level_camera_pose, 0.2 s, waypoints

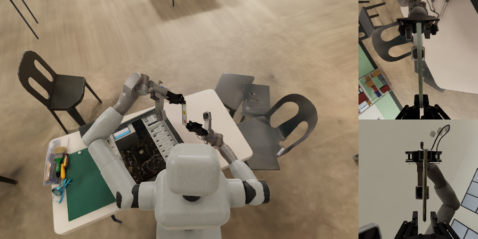R 28 916 544, -67 -74 5, -73 67 15, 22. L 2 868 645, 69 71 11, -72 68 16, 6. Camera 1217, -2 85 53, 100 2 0
R507729386433426505427567515022 L501717411569571511428568516006

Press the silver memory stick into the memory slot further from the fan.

R510731387428432511435572525022 L496719412565575512424564513000
